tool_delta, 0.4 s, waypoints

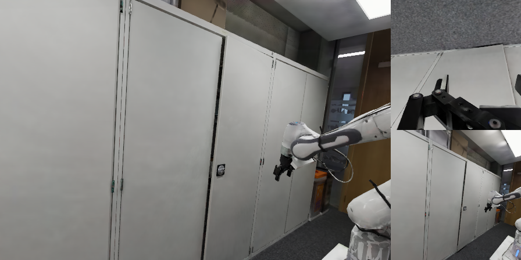R 528 339 1037, 8 94 32, -89 22 -41, 88. Camera 665, 1 10 99, 100 -9 0

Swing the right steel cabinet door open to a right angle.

R336573473514462532500
